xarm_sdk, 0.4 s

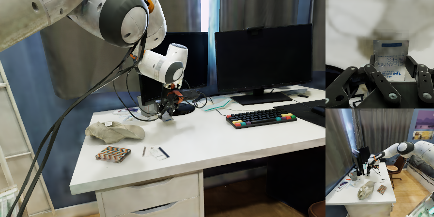R 695 376 46, 1 37 -93, -99 10 2, 56. Camera 122 -396 371, 56 78 -29, 79 -60 -8
arm.set_servo_cartesian([694.5, 376.2, 45.7, 178.5, 22.0, -96.1])
arm.set_gripper_position(545)

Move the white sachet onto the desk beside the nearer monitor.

arm.set_servo_cartesian([706.4, 391.9, 25.6, 179.7, 22.1, -94.7])
arm.set_gripper_position(168)
